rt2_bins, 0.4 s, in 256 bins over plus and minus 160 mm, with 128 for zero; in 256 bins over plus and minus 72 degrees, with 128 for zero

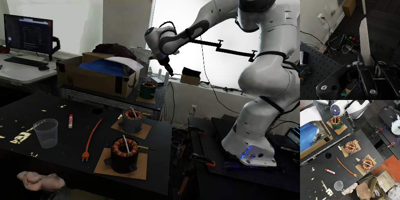R 358 -462 303, -54 -44 -72, -46 87 -18, 19. Camera 406 577 572, 6 -90 -44, -98 -14 16

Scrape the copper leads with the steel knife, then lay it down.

0 128 128 128 128 128 128 255
